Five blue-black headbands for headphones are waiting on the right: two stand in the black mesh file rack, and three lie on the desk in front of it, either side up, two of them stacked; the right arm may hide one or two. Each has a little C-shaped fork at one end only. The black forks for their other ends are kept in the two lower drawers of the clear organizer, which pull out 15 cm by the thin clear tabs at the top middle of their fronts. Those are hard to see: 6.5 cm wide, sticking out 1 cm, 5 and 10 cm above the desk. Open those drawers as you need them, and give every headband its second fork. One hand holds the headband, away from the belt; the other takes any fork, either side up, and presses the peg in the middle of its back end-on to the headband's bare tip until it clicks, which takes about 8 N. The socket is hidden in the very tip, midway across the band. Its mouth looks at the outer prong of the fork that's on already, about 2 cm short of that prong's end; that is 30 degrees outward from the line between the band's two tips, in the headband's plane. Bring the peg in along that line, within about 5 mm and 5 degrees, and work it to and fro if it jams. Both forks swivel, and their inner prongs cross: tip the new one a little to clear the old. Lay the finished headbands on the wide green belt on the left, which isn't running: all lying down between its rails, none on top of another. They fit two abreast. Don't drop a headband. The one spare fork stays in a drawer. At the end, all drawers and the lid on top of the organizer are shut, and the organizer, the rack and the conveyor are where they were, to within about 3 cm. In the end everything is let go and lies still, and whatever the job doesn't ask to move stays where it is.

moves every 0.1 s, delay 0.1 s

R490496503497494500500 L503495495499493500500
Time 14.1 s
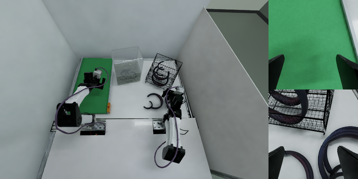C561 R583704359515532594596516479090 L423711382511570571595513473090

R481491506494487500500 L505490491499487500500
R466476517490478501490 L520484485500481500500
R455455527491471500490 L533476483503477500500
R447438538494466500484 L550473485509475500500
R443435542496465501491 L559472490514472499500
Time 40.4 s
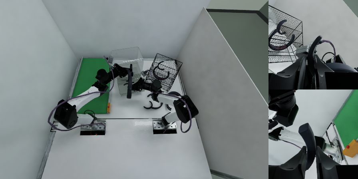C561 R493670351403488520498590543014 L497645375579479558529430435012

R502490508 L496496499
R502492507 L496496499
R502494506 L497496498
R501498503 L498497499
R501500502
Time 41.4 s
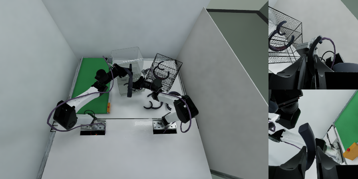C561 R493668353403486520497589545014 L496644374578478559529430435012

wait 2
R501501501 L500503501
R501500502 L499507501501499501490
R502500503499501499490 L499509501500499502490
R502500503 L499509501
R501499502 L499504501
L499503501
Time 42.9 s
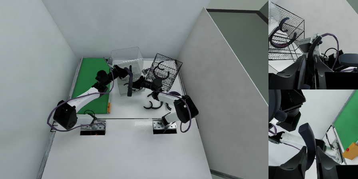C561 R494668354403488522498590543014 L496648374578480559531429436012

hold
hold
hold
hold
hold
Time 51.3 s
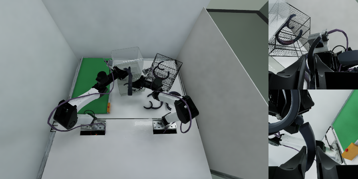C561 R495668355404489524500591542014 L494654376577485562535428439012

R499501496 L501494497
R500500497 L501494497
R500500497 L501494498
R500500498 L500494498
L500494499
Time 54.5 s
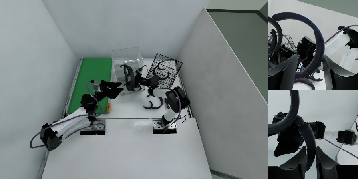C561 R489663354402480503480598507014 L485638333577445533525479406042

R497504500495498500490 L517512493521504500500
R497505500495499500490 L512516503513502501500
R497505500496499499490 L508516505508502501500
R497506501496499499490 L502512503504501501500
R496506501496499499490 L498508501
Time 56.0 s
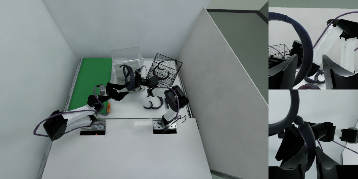C561 R489664354402480502480598502014 L491643333579443521522495402042

L500502501
hold
hold
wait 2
L506496505500498498500
L512491509501497495500
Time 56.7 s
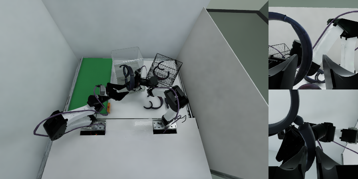C561 R488665354402480503480598501014 L491644334579443521522495403042

L520491510501497494496
L524488508502499493500
L519483503503500493495
L511478499504501493500
L504477495505502493500
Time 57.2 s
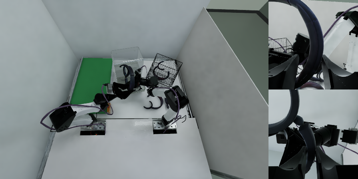C561 R489664354402480503480598501014 L500649339580446527525490404037

L503479494505502494500
L501480494505502495500
L501480494504502495500
L501480494504502495500
L501480494504502495500
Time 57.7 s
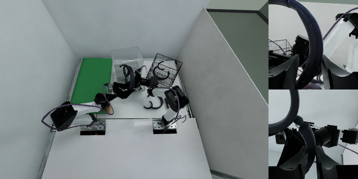C561 R489664354402480503480598501014 L500648339579445526525491404037

L501483495504501495500
L500489496503501497500
L500496498
hold
hold
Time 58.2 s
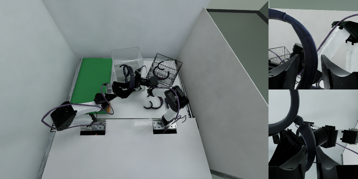C561 R489664354402480503480598502014 L500643338577440523523493403037

hold
hold
L500501501500500500464
L500501500500500500464
L500501500500500500478
L500501500499500500485
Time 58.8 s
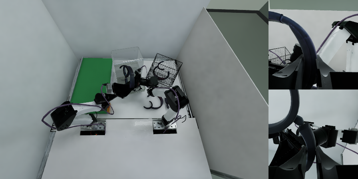C561 R489664354402480503480598502014 L500643338577440523524494403016

L500501500499500500486
L500501500499500500486
R500501500500500500523
R500501500500500500523
R500501500500500500520
hold
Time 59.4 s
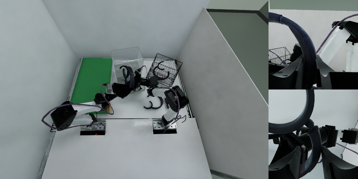C561 R489664354402480503480598502036 L500643338577440522524494403016

hold
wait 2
R510502492502498500500
R520503483504497500500
R532514479506497496500 L496498505501500502490
R539521478508498492500 L493496511502500504490
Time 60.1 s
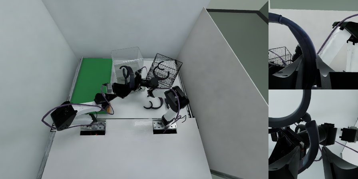C561 R492666351402480502480598502036 L501644338577441523524493403015

R532522488517499488500 L490485530505494507490
R520522495524498485500 L488471546509489507490
R510521499527496484500 L483458558512485508490
R507521501527495484500 L480457564513482511490
R507517503528496485500 L475469570510480515490
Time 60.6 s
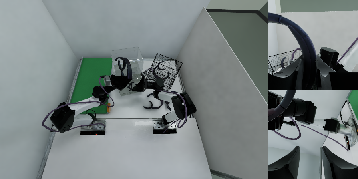C561 R500672347400493499493595530036 L494632355576442530539503408015

R508514501528496486500 L472479575506478518490
R510514500527497486500 L467492577502478520490
R512515500526498485500 L464500578499478521490
R514518500525498484500 L460511577495479521490
R516519499525498483500 L457519575492479521490
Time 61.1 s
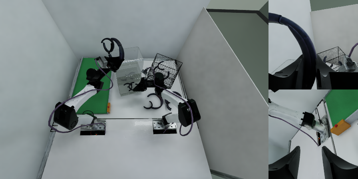C561 R502675348400509498506578562036 L480623385573454551563515424015

R519523500525498481500 L454529571489480520490
R522526501525497480500 L451534568487481520490
R525531502524496478500 L450541563486483519490
R528535503523494476500 L449545559484485518490
R533535503523491474500 L449552553483487517490
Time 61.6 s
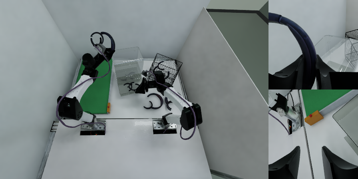C561 R508684349405531503519550584036 L461635412563480575577517439015

R536534504523488472500 L450555548482488517490
R540535506522484471500 L451559542481489516490
R543537506520481470500 L452562538480490515490
R546537507518477471500 L454565532479492514490
R548535507517474472500 L454568529479492514490
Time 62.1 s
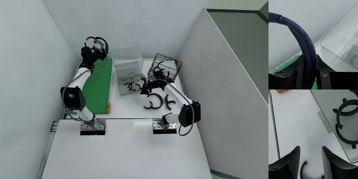C561 R521696354420560504516514598036 L444660429552513584583514446015

R549533509514470474500 L458572524477494513490
R549532510512467475500 L462573520477495512490
R548532512508466478500 L471576517476498511490
R547532512505465481500 L477577513476499511490
R542529510500469486500 L487577513476501510490
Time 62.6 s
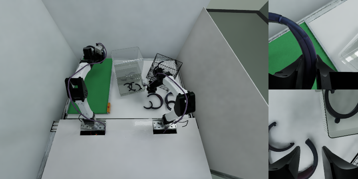C561 R538710363444582495482494598036 L432691438542546578586508449015

R536525508497473491500 L494577513477502509490
R525516503495482496500 L507566519482504507490
R515509499494489499500 L518556523488505505490
R507502494494494501500 L523545518494505503490
R502498492493497502500 L521537513499506501490
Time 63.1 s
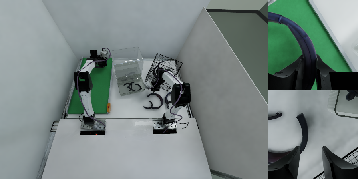C561 R547718368455588486459494591036 L434720446539567563585501447015

R501497490492500502500 L511528506502504500490
R501497490492501502500 L501521507504503500490
R501497489492502502500 L497513506505502499490
R501497489491502502500 L497510505504502499490
R501497489492502502500 L497507504503502500490
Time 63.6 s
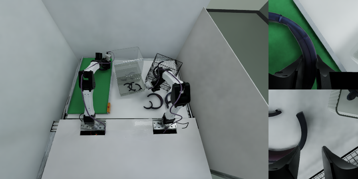C561 R548718368455588484458494590036 L438728445540569561583500445015

R499498490493502502500 L497505504503502500490
R498498490495501503500 L497504503503502500490
R497498493496501503500 L497504503503502500490
R497498496498501502500 L497504503503502500490
R498499499 L497503503
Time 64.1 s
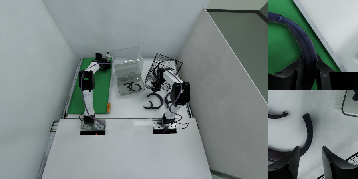C561 R548717366454586479459500591036 L438729446540568561583501444015

L497503503
L497502502
L498502501
hold
hold
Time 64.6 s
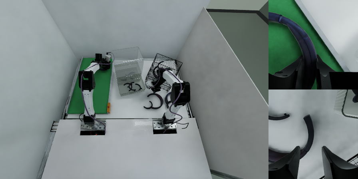C561 R548717365453586479459500591036 L437729447540567563583503444015

L501501498
L501501498
L501501498
L501501498
L501501498
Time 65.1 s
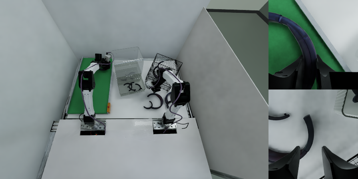C561 R548717366453586480459500591036 L437729447541566563582503443015

L501501498
L501501498
L501501498
L501501498
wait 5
R496512503502500501500
R492524506504500502500
R492536503503500502500
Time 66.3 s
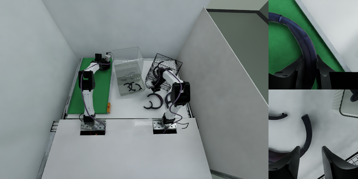C561 R548718367453586482460497591036 L437729447541566563582503443015

R492546496
R493544493498499501500
R494540492
R495527493498499501500
R496519492
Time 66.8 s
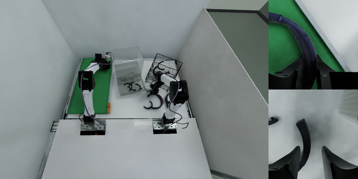C561 R546732366453586483460496591036 L437729447541566563582502443015

R496512492
R497509491497500501500
R497508490496499501500
R497508489496499501500
R497508489496499501500
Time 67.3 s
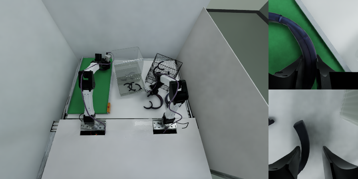C561 R546733367453587484460495591036 L437729447541566563582502443015

R497507489496499501490
R498507490496499501490
R498504494498500501493
R499502497
hold
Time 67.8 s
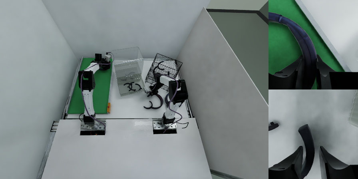C561 R546735365452586481460498591026 L437729447541566563582502443015

hold
R500499501500500500474
R500499501500500500474
R500499501500500500484
R500499501500500500487
